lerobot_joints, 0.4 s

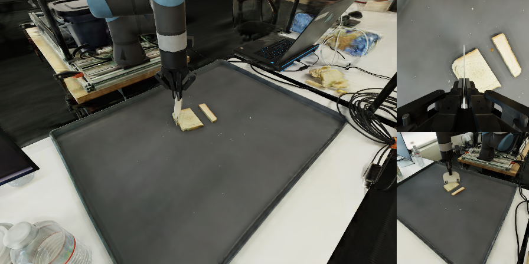R joints -204 -80 124 -134 -90 -156, 469 -60 105, 0 1 -100, 74 67 1, 3. Camera 908 -357 468, -52 46 -72, 66 75 1
{"j1.pos": -203.9, "j2.pos": -80.3, "j3.pos": 124.4, "j4.pos": -134.1, "j5.pos": -89.8, "j6.pos": -156.3, "grip.pos": 3}

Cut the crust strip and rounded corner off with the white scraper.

{"j1.pos": -203.9, "j2.pos": -79.4, "j3.pos": 125.3, "j4.pos": -135.9, "j5.pos": -89.8, "j6.pos": -156.4, "grip.pos": 0}
